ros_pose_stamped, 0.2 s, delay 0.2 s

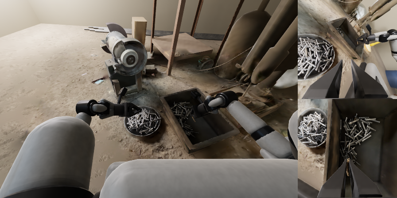R 501 -194 167, 35 30 -89, 38 -91 -15, 7. L 465 114 249, 32 -84 -44, -49 -55 68, 23. Base. Camera 65 59 748, 69 0 -72, 0 -100 0
right_pose: {position: {x: 0.5012, y: -0.1944, z: 0.1673}, orientation: {x: -0.956, y: -0.174, z: -0.205, w: 0.117}}
right_gripper: {position: 0.0074}
left_pose: {position: {x: 0.4650, y: 0.1140, z: 0.2494}, orientation: {x: 0.837, y: -0.144, z: 0.269, w: 0.454}}
left_gripper: {position: 0.0225}
base: {forward: 0.0000, left: 0.0000, turn_left: 0.000}

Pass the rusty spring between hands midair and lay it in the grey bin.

right_pose: {position: {x: 0.5024, y: -0.2419, z: 0.1251}, orientation: {x: -0.969, y: -0.177, z: -0.172, w: 0.029}}
right_gripper: {position: 0.0007}
left_pose: {position: {x: 0.4661, y: 0.1164, z: 0.2483}, orientation: {x: 0.839, y: -0.144, z: 0.269, w: 0.451}}
left_gripper: {position: 0.0236}
